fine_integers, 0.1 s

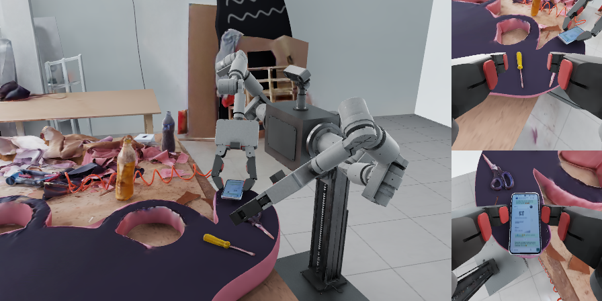R 455 126 138, 30 50 -81, 86 -52 0, 64. L 552 474 237, 32 -66 -68, -90 -44 1, 106. Base. Head 0 35. Camera 1036 1459 831, -36 -87 -34, -92 38 0
45530,12579,13819,-23794,-13426,-7705,6361,55233,47364,23682,21588,-13424,9402,10600,0,0,0,-4,6195

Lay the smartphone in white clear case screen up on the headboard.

44774,13311,11925,-23615,-13708,-7586,5242,55235,47344,23699,21581,-13422,9407,10599,-1,-1,1,-1,6180
